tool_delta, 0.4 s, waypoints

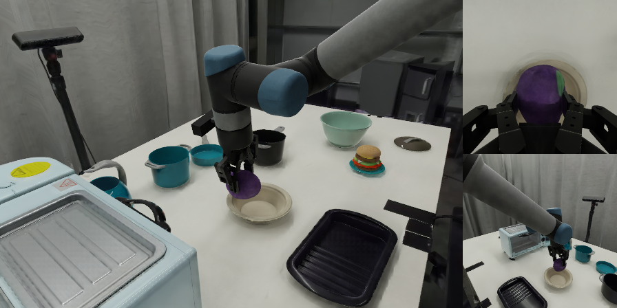R 14 395 632, 11 98 14, 58 -17 79, 51. Camera 491, -1 46 89, 100 3 0

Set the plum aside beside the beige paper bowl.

R577398508500505471479
